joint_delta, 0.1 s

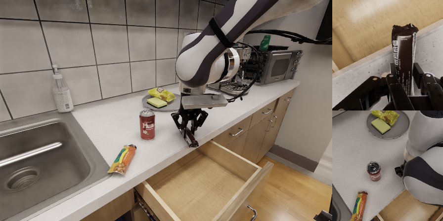R joints -3 29 -2 -110 2 138 20, 623 -52 208, -2 1 -100, 47 88 0, 30. Camera 301 363 545, 66 -62 -42, -67 -74 2

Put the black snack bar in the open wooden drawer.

R497502502505502494497499
